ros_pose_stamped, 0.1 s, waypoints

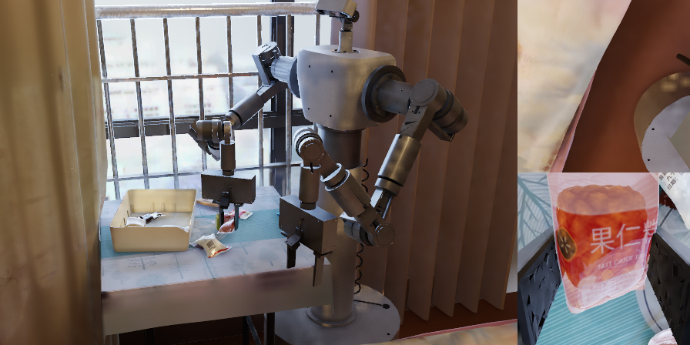R 414 -52 59, 0 0 -100, 63 -78 0, 39. L 487 422 136, 2 -2 -100, 1 -100 2, 94. Camera 1296 1410 860, -53 -78 -34, -83 56 0
right_pose: {position: {x: 0.4137, y: -0.0515, z: 0.0594}, orientation: {x: 0.942, y: 0.335, z: -0.002, w: 0.001}}
right_gripper: {position: 0.0390}
left_pose: {position: {x: 0.4870, y: 0.4219, z: 0.1356}, orientation: {x: 1.000, y: 0.004, z: 0.012, w: 0.008}}
left_gripper: {position: 0.0938}

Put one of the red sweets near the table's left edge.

right_pose: {position: {x: 0.4138, y: -0.0518, z: 0.0782}, orientation: {x: 0.942, y: 0.336, z: 0.000, w: 0.000}}
right_gripper: {position: 0.0371}
left_pose: {position: {x: 0.4869, y: 0.4217, z: 0.1357}, orientation: {x: 1.000, y: 0.004, z: 0.012, w: 0.008}}
